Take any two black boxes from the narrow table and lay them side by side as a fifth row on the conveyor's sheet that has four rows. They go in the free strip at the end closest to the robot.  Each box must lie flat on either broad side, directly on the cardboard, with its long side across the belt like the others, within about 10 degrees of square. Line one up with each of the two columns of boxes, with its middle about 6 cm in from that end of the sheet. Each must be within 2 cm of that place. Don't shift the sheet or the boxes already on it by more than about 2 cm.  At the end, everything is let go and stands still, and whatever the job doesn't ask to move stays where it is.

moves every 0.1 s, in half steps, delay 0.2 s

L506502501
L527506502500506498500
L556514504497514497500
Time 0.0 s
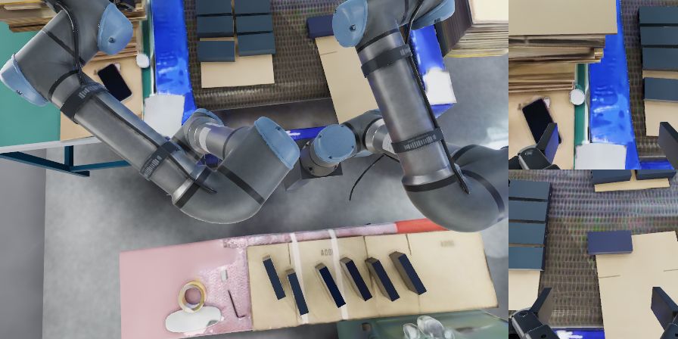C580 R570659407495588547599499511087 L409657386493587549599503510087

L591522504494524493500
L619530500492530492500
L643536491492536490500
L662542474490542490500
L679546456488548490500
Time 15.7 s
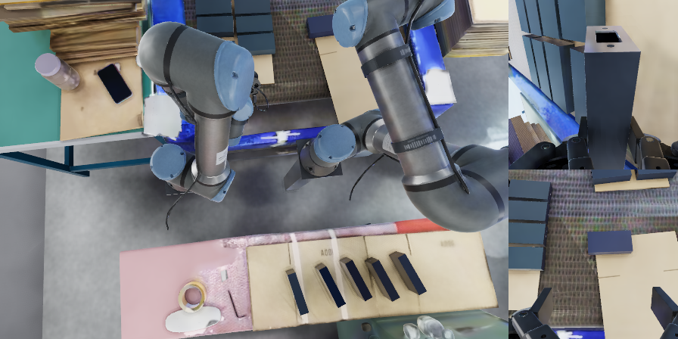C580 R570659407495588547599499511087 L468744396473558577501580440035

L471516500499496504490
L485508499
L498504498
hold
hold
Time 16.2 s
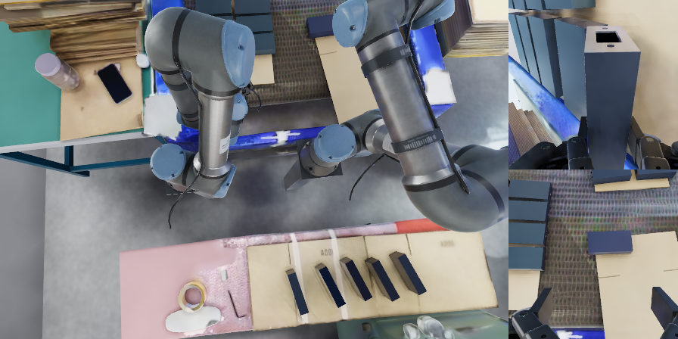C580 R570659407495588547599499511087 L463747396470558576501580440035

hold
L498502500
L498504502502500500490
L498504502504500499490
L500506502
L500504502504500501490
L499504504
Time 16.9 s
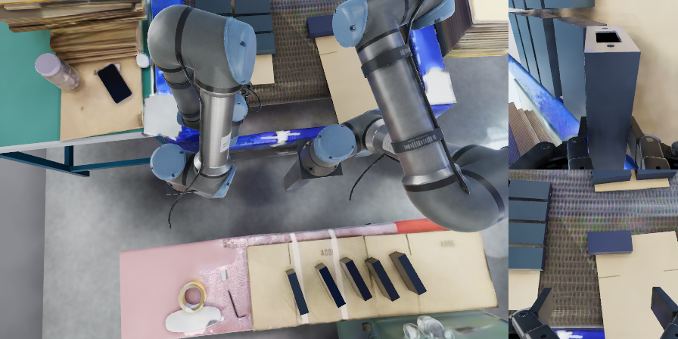C580 R570659407495588547599499511087 L463748396470556577501581441035

L501504504504500501490
L499504504
L500506502504500499490
L498504502
L500506502504500501490
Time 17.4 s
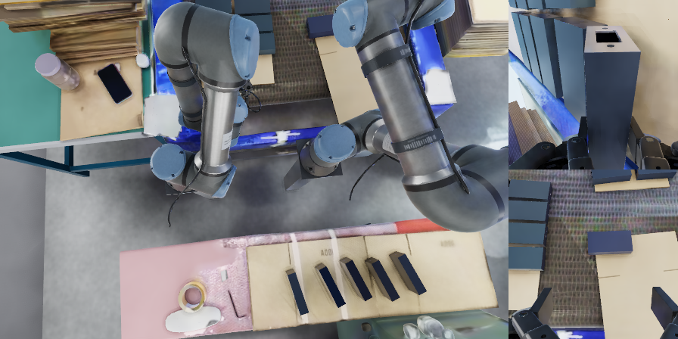C580 R570659407495588547599499511087 L463749397470554578501582443035

L499504504
L500504502504500501490
L500504502
L500506502
L501506504
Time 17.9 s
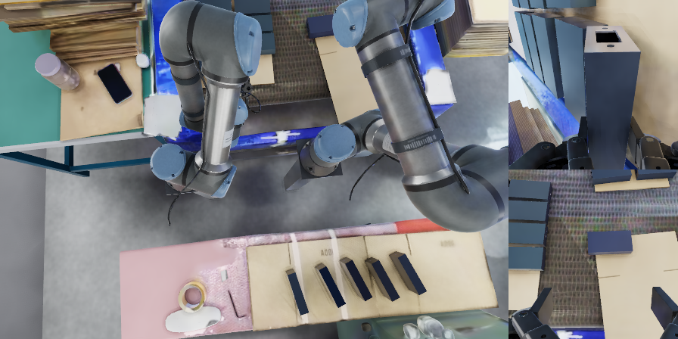C580 R570659407495588547599499511087 L462750397469552580501584445035

L498504502
L498504502
L498504502
L500506502
L500508502
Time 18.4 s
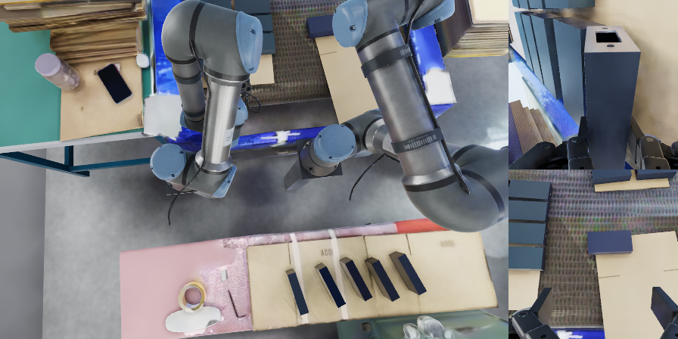C580 R570659407495588547599499511087 L462751398469552580501584446035

L500500500
hold
hold
hold
hold
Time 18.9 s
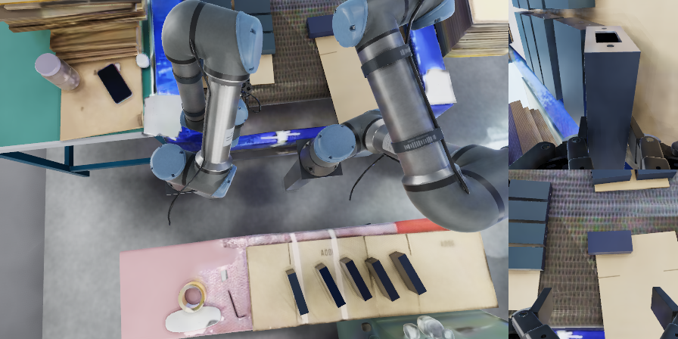C580 R570659407495588547599499511087 L463751398469552580501584446035

L500498500502500500540
L500498498502500500540
L500498498502500500540
L500502498500500500540
L500502498500500500529
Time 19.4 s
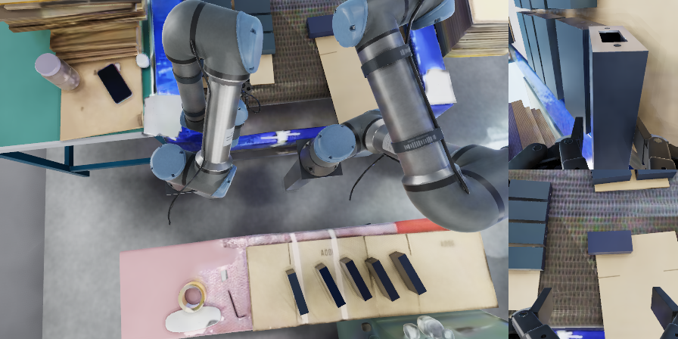C580 R570659407495588547599499511087 L462750398469551580501584446064

L500500498500500500516
hold
L502498498
L501500487
L502498479
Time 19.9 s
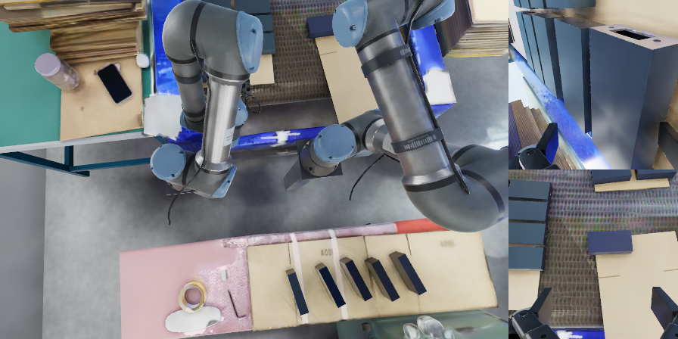C580 R570659407495588547599499511087 L462750398469551580501584446087

L515488476
L533476480
L564452475
L584436471
L596424462498508498500
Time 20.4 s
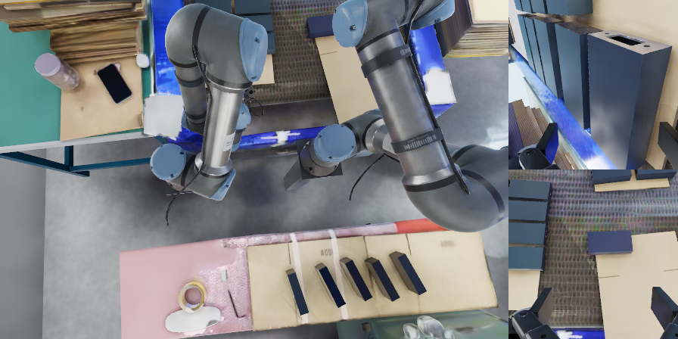C580 R570659407495588547599499511087 L470745392469552580501584446087

L593424457495516497500
L584424444495520495500
L579426433495520495500
L564426420495518495500
L556428412493518497500
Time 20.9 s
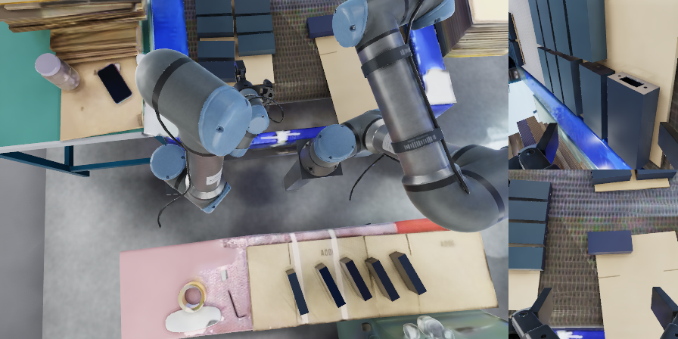C580 R570659407495588547599499511087 L487730382479555581497582443087

L544430402495518497500
L541434399493520497500
L537434398495520495500
L537434400493518495500
L537432400493518495500
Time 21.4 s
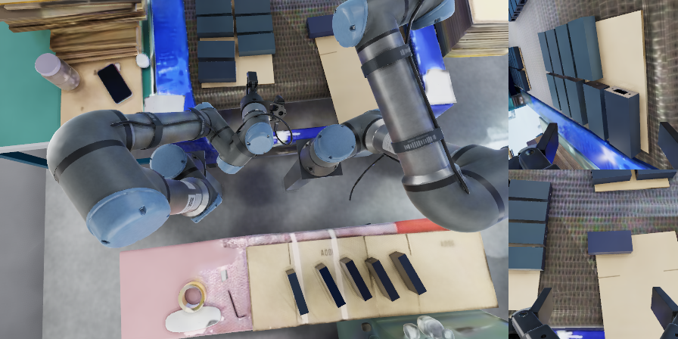C580 R570659407495588547599499511087 L499714358493560580489579440087

L537432400493518497500
L537432398493518497500
L539434397493518497500
L539432397493518495500
L537434398493518497500
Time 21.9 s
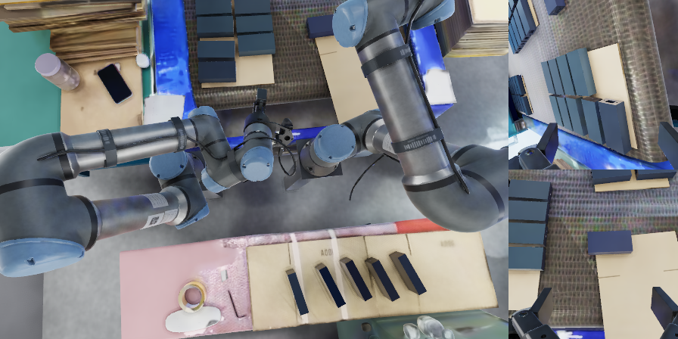C580 R570659407495588547599499511087 L507699335506564576482576437087

L537432398493518497500
L537434398493518497500
L537434398493518497500
L537434398493518497500
L533442411494516499500
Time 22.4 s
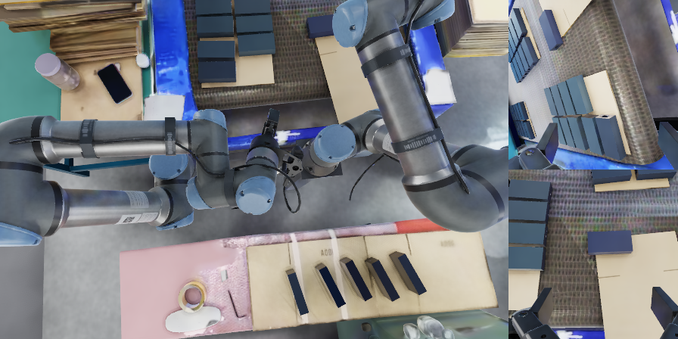C580 R570659407495588547599499511087 L515684312517568571474573437087

L528452422493514497500
L515474458496508499500
L506488480
hold
hold
